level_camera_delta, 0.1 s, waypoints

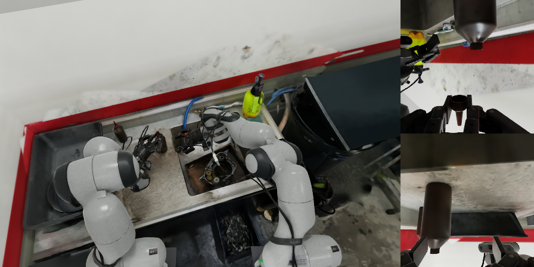R -150 1138 691, -90 41 -17, 18 -1 -98, 90. L -232 1034 693, 52 3 86, -85 -7 52, 25. Camera 1256, -1 83 56, 100 1 0

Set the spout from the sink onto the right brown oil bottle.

R486520536500511504500 L489537529498497496475
